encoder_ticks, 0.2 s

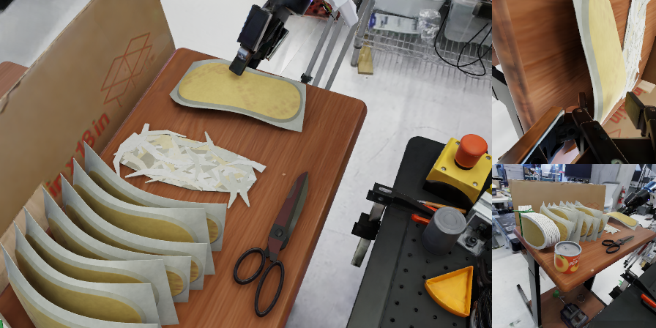R joints -14 55 -31 -83 72 94 -63, 620 -227 49, 26 73 -64, 2 65 76, 46. Camera 363 353 670, 23 -54 -81, -92 -40 0
1890,2679,1699,1104,2863,3117,1333,46

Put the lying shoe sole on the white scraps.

1899,2669,1701,1080,2875,3144,1309,46
